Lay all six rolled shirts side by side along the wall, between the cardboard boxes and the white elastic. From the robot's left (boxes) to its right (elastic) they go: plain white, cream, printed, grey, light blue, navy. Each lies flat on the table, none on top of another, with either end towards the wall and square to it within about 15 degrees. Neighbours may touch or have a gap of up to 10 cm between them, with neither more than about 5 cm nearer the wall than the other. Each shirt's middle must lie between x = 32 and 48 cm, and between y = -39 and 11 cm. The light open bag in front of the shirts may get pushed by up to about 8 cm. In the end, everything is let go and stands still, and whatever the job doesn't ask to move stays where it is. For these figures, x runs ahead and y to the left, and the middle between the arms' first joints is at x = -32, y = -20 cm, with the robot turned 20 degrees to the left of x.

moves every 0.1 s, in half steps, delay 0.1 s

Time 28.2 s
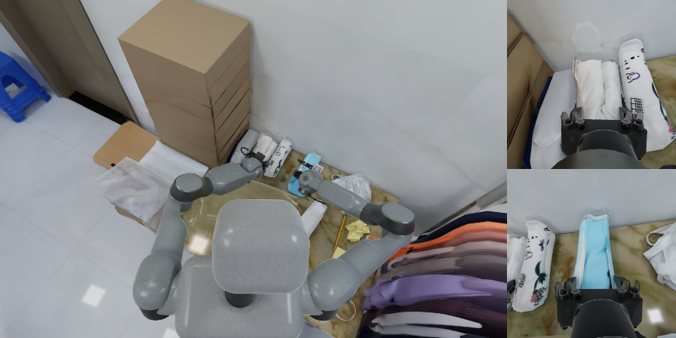C560 R568829430508584553589518459077e618725327 L514833461519571568585523453074e442736359

R506420473 L492480487
R515416469498502500500 L488454476e450488502
R541418475492504499500 L495434466e438482502
R556422483489504498500 L503430459
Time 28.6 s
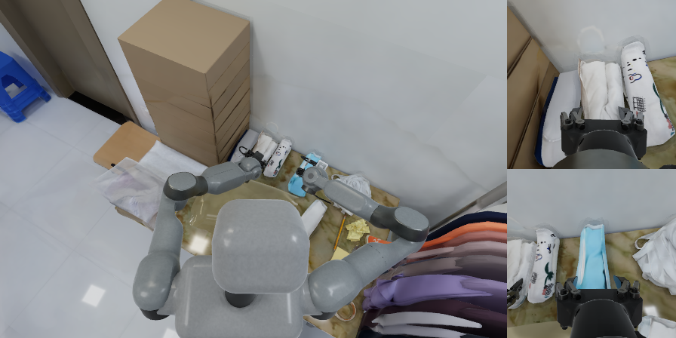C560 R570815424508586551589517458077e623720322 L511828459517571569585524454075e436734360

R556436493491506497500 L492438453
R542452495494504499500 L480446453498500500500
R522476498 L461472460496498503500
R512490500 L456486467494496503500
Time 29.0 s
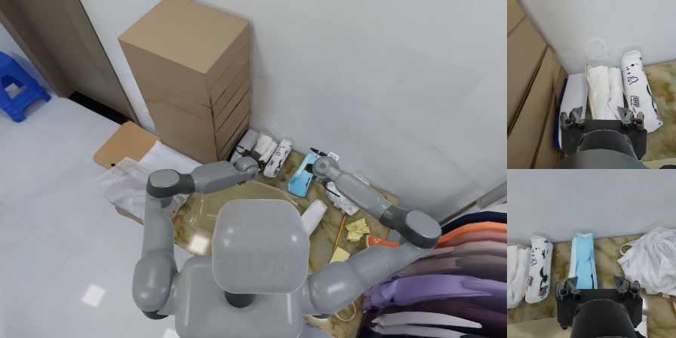C560 R579804422510588546589513455077e626715317 L507816451517571568585524454075e424730359

L439500471494494503500
L435502474494494503500
L442504477494494503500e461472494
L450502478496496503500e467468495
